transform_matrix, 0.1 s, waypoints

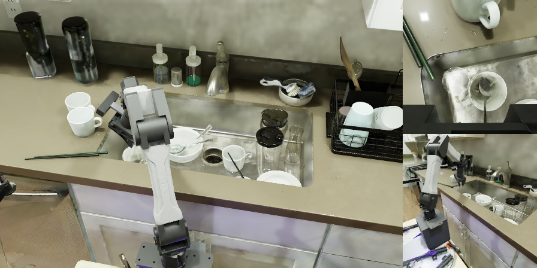R 386 236 29, 17 43 -89, 97 -21 8, 28. Camera -551 -181 993, 72 14 -68, 19 -98 0
matrix: 0.155 0.973 0.170 0.386 0.877 -0.215 0.429 0.236 0.454 0.083 -0.887 0.029; gripper: 0.028

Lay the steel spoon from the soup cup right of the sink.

matrix: 0.265 0.946 0.186 0.398 0.887 -0.315 0.338 0.197 0.378 0.075 -0.923 -0.005; gripper: 0.027
